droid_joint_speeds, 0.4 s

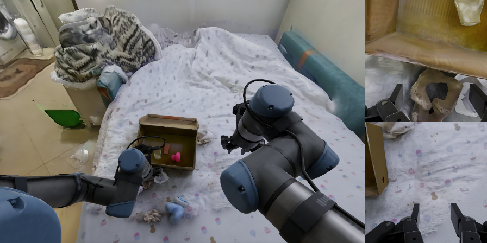R joints -60 -69 -124 -64 81 36, 418 -259 466, 26 -3 -97, -13 -99 0, 41. L joints -102 -106 -136 -10 94 -17, 439 92 235, 31 1 -95, 9 -100 2, 81. Camera 67 -63 987, 69 -1 -72, -1 -100 0

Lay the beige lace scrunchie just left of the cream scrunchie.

[0.00, 0.00, 0.00, 0.00, 0.00, 0.00, 0.53, 0.00, 0.00, 0.00, 0.00, 0.00, 0.00, 0.33]
